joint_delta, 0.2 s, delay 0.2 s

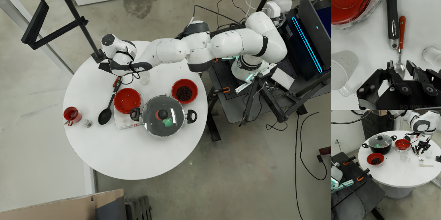R joints 4 72 -37 -68 44 125 93, 693 -263 60, 0 1 -100, 74 -67 -1, 38. Camera 626 450 1430, -8 -26 -96, -95 31 0

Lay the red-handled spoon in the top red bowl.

R492521500533498491509500
